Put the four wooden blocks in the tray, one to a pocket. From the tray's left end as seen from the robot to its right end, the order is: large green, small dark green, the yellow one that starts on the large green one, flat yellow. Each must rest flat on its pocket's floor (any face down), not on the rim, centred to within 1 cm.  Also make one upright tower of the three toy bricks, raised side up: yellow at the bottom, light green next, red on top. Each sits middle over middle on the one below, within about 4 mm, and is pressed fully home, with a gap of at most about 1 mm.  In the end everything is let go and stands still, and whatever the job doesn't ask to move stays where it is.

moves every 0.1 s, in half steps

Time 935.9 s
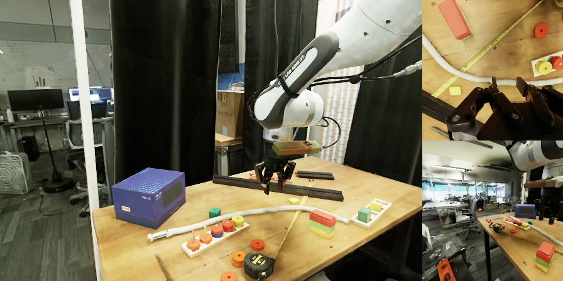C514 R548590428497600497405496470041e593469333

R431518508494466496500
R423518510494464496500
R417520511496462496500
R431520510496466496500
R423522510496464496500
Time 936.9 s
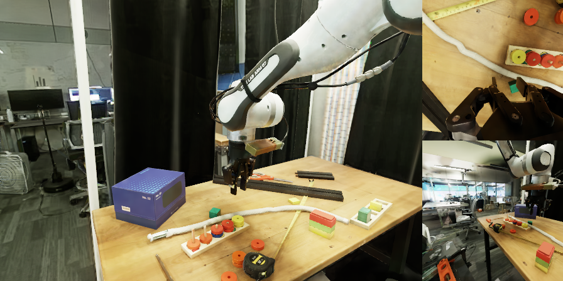C514 R519590431497600500429498430041e581476340

R429532510496466494500
R433536508496466494500
R435536508498466494500
R452534507496474494500
R464538506496478494500
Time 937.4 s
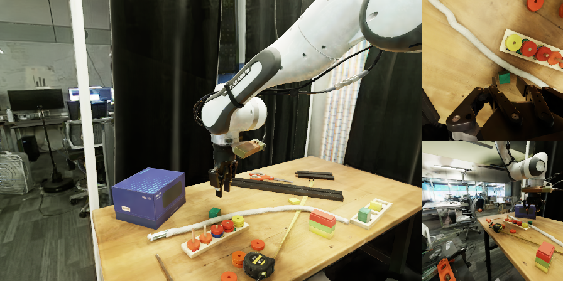C514 R507593432497600501443499418041e575480343

R474540507496480492500
R478542505498480492500
R480542503498482494500
R484540503498484494500
R486538505498486494500
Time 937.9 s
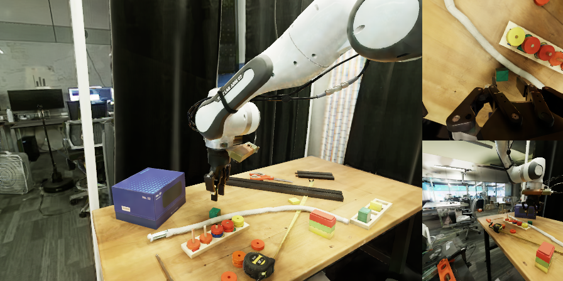C514 R503596433497600500451499413041e572483345

R486536505498486494500
R486536505500486494500
R488534505500488494500
R494530506500492494500
R498528506500494494500
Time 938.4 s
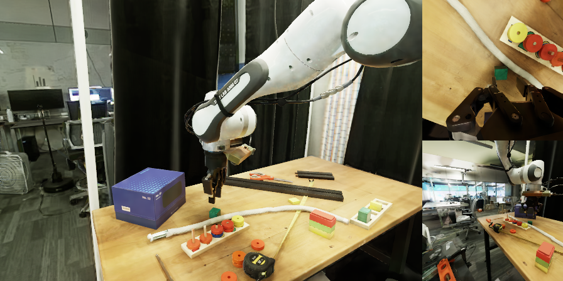C514 R501598433498600500455499411041e571485347

R500526506500496494500
R500524506500496494500
R500524506500496494500
R500522504500496496500
R500516502
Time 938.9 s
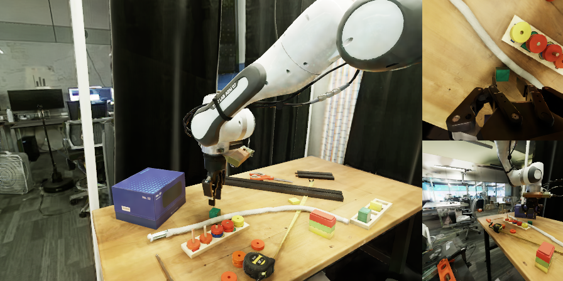C514 R501601433499600500456500410041e570486347

R500508502
hold
R500496500
R500494498
R502496498
